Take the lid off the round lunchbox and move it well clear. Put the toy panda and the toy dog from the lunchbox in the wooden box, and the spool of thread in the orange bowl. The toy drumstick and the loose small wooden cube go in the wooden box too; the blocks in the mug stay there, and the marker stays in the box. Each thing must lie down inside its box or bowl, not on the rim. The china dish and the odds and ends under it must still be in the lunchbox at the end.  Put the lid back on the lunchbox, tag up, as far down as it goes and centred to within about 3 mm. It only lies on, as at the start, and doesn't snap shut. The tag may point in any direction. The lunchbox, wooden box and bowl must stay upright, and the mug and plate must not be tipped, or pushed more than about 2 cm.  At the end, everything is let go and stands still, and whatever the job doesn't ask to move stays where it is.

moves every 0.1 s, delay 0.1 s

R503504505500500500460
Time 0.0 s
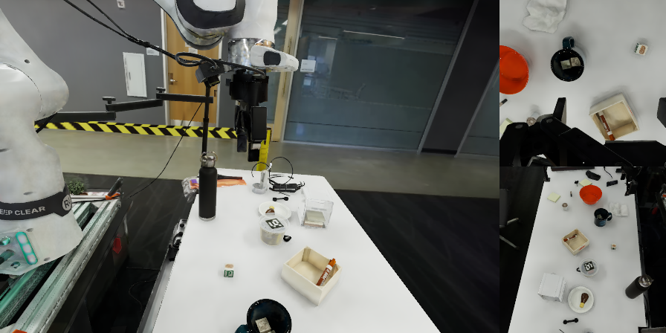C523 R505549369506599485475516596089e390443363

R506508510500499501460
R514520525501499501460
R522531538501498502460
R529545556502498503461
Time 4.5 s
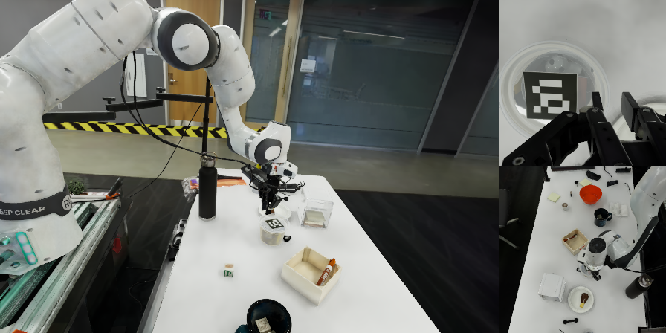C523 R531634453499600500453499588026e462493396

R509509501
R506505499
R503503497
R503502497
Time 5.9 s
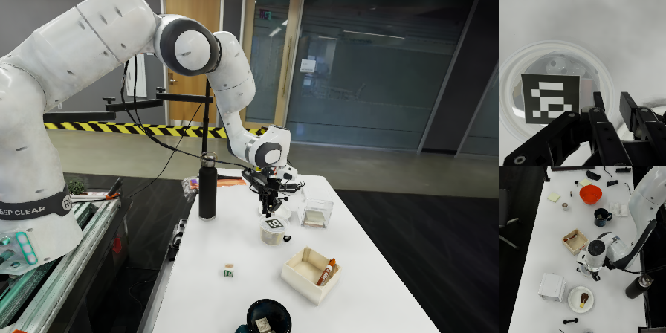C523 R532636453500600499454501589018e462495397

R500500501500500500488
R500500501500500500489
R500500501500500500489
R501500501500500500489
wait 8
R499498499
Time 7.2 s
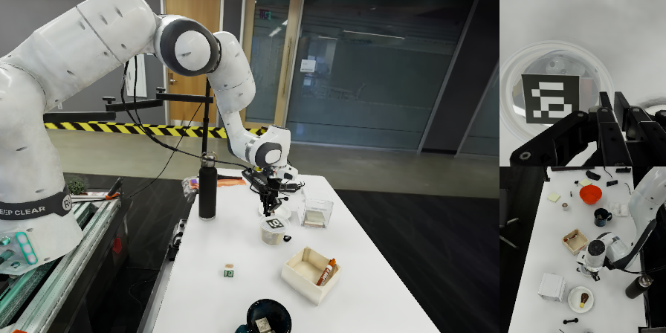C523 R532636453500600499454501589011e462495397

R498495499
R497489498
R497483498
R490477495502500498490
R483471492503500496490
R467471486505500493490
R452473478506500492490
R435478469505500492490
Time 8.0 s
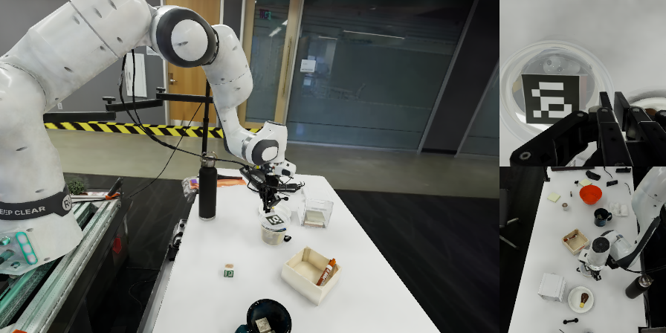C523 R530632454506600503454500589011e460490396

R424481463504500493490
R414486460501500498490
R408489459498500503490
R421498465496500506490
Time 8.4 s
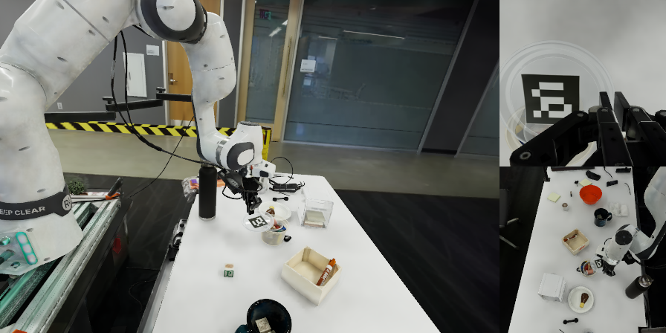C523 R512632447511599507453499588011e454480396

R437506471495501506490
R460520479496501505490
R477533486496501504490
R489540491497500504490
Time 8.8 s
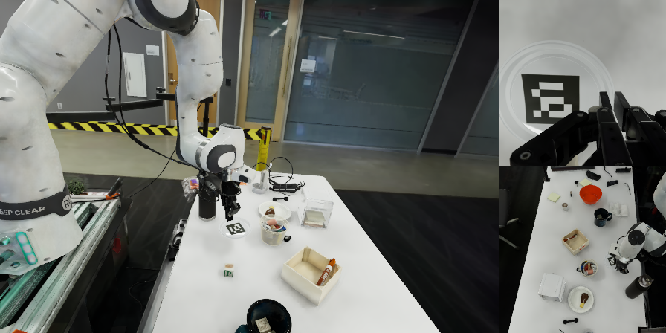C523 R495637440504600502454500589011e451477398

R495544495498500503490
R499539498
R501532500500500502490
R501521501
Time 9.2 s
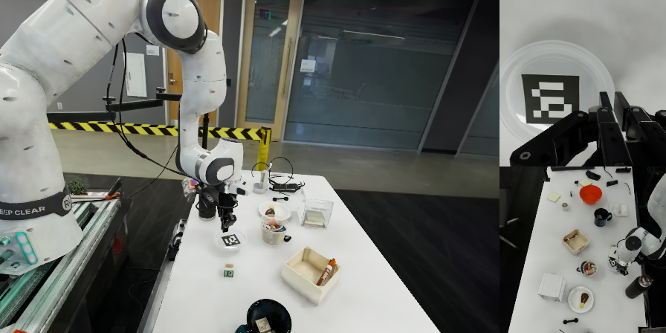C523 R492648437500600499454501589011e454485401

R502513501
R498505499
R494501496
R494499496
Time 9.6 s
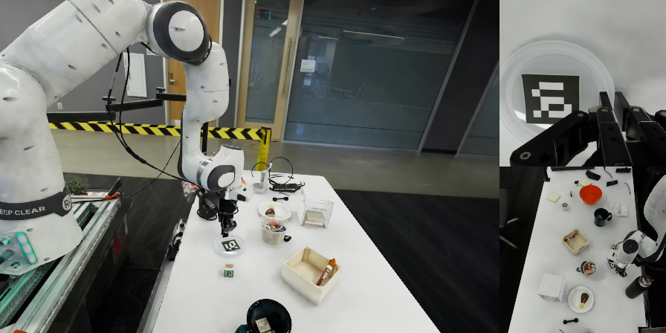C523 R493653438499600498454501589011e457489402

R494498496
R494498496
R494498496
R494498496
R494498496
R494498496
R494498496
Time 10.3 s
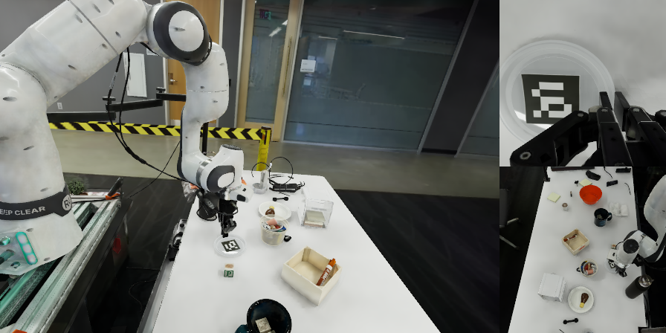C523 R493653438500600499454501589011e457489402

R494498496
R494498496500500500517
R494498496500500500517
R494498496500500500517
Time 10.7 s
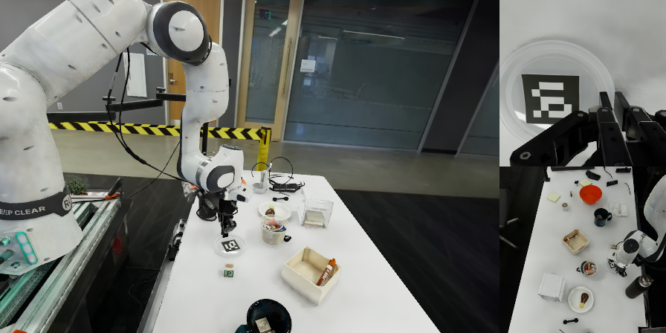C523 R492653438500600499454501589015e457489402

R496498497500500500508
R497495496
R497493496
R497486496500499500500
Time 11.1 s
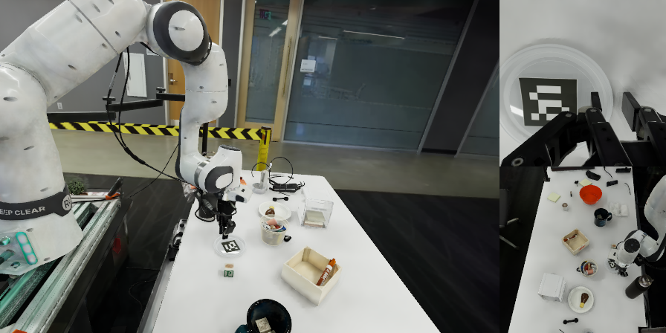C523 R491653437500600499454501589028e456489402

R497480497
R500470499499491501500
R503462500497485503500
R509451499494475506500
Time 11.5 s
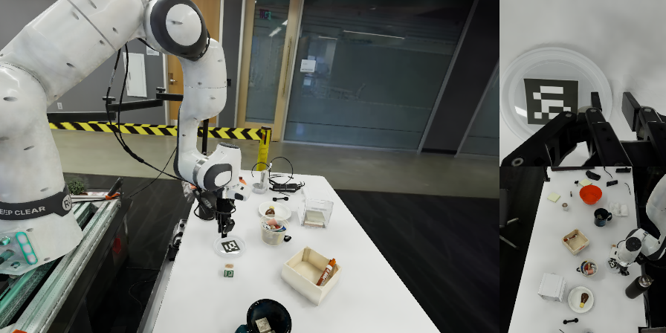C523 R491650436500600499451501587028e455486401

R514443499492468508500
R533440499489460507500
R549441500486455506500
R570456501482451506500
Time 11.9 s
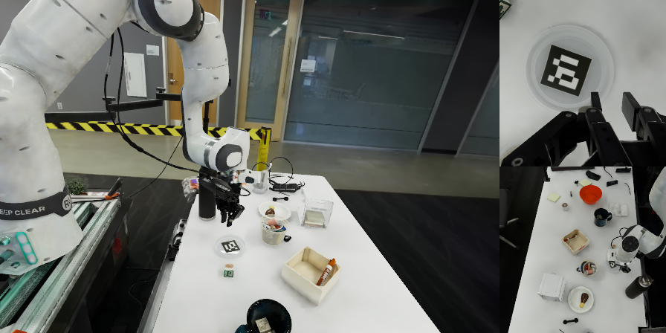C523 R495636436496599489425504566028e453478396

R583470503479450506500
R585488505477452507500
R583503508476454507500
R570515510477460507500
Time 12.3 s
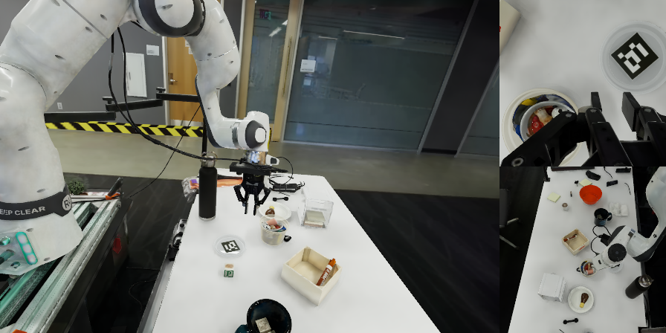C523 R517624434504595468402510519028e454480397

R561521510479465506500
R547522508484475505500
R538519507488483504500
R527514505492491502500
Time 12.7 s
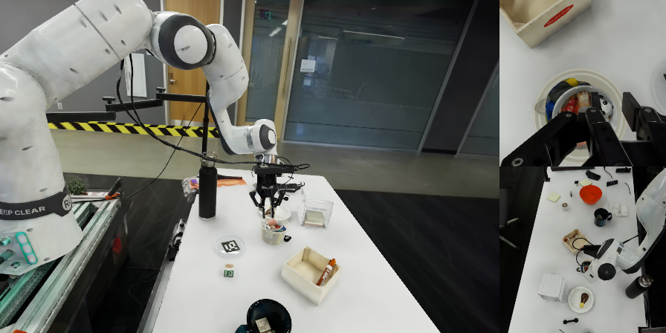C523 R532629436513588453402506484028e458494404

R520509503495495502500
R512504502497498501500
R508500501
R506497500
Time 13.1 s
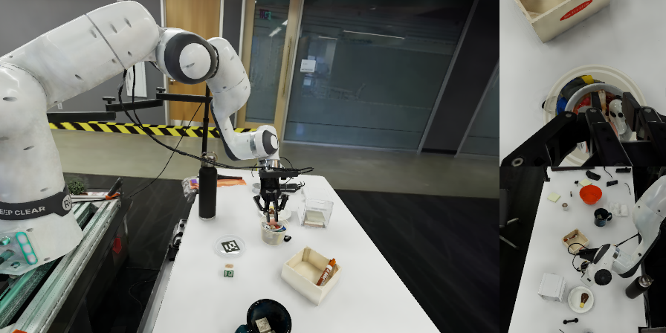C523 R536633436515586451403505478028e460501406

R505497501
R505497501
R505497501
R505497500
R504498501
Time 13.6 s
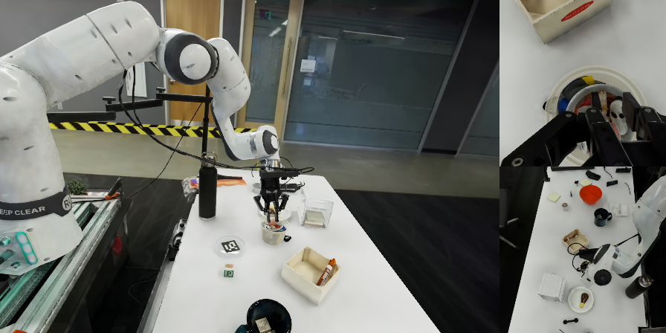C523 R537632436515586450403504478028e460501406

R503500501
hold
hold
hold
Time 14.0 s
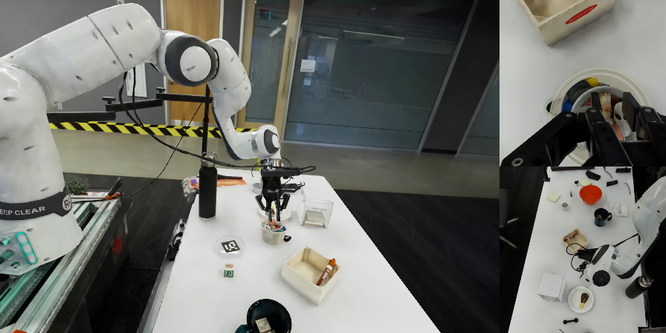C523 R538632436515585449403504478028e460502406

hold
R498499501
R498499501
R498499501
R498499500
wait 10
R500500498
R501502497
R502504496
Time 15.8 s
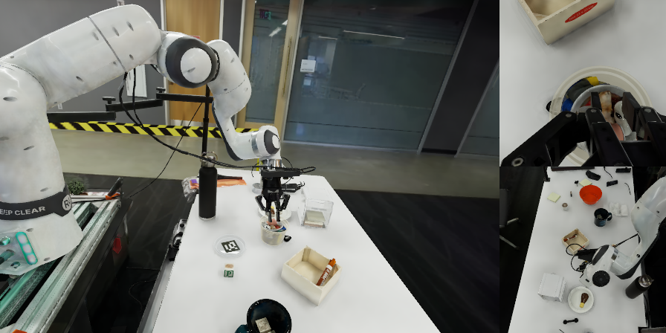C523 R538632436515585449403504478028e460502406

R503506495500500501500
R503507496
R503509496
R503511498
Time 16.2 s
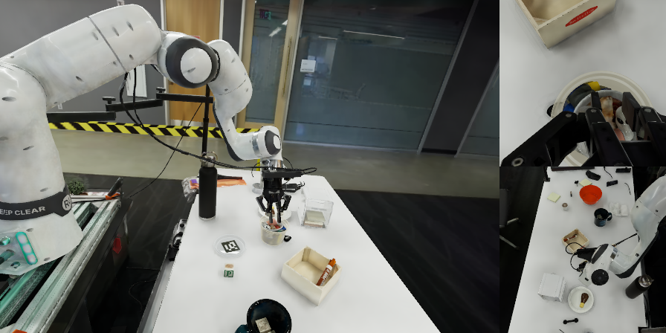C523 R538632435514585449402503478028e460502406

R502513500500500501500
R503514501
R504514502
R505514504
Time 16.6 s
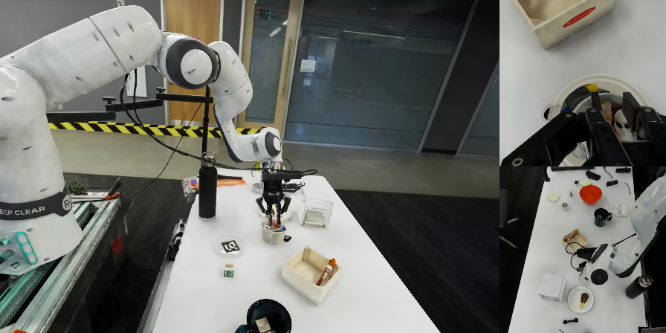C523 R538634434513585449402502479028e461503406

R505514504
R506514505
R505513505
R504512504
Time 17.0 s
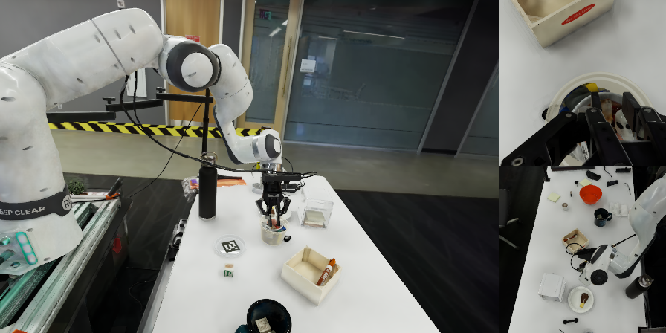C523 R538636434513585449402502479028e461505406

R503510504
R503509504
R504508504
R504508504
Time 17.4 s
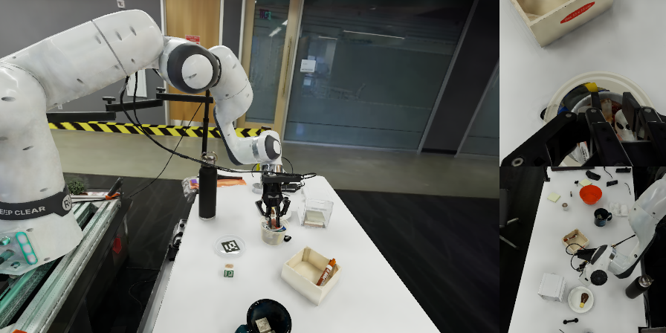C523 R538636434513585449402502479028e461505406

R504508504
R504508504
R504507504
R503505504
R503503504
R502502503
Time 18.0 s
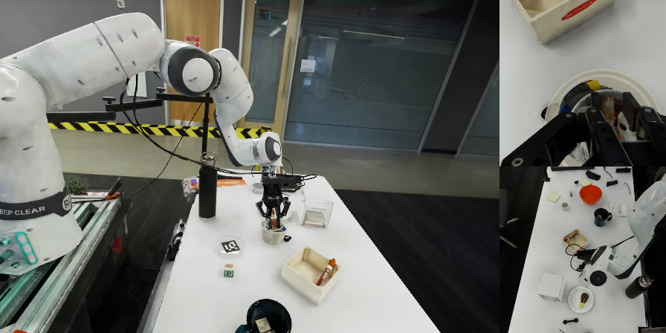C523 R538638434513585449402502479028e461507406

hold
hold
hold
hold
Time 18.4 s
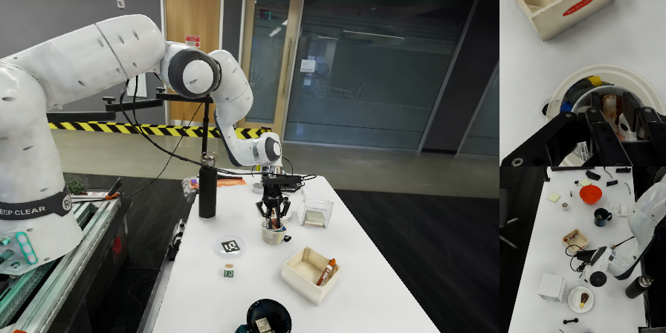C523 R538638435513585449402502479028e461508406

R501499498
R501499498
hold
hold
hold
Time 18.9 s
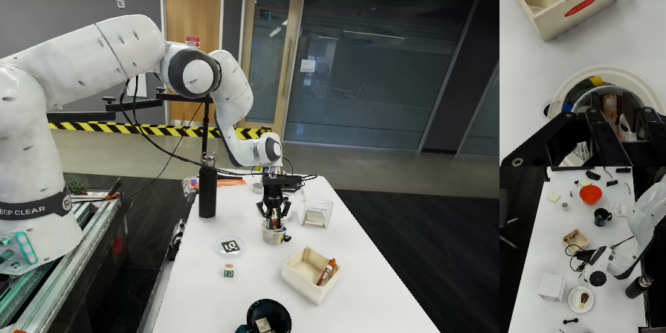C523 R539638435513585449402502478028e461508406

hold
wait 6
R498499500499500501472
R498499500499500501472
R499499499499500501475
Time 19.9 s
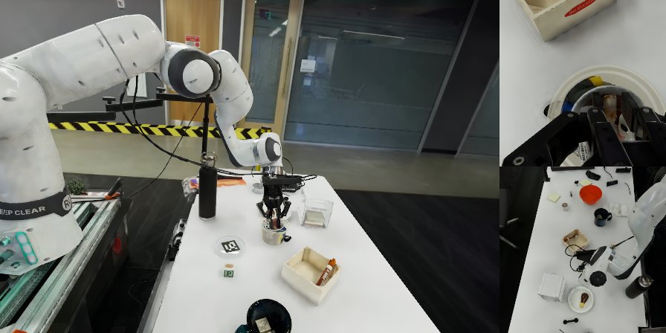C523 R539638435513585449402502478021e461508407

R499499499499500500484
R499499499499501500484
R499499499499501500484
hold
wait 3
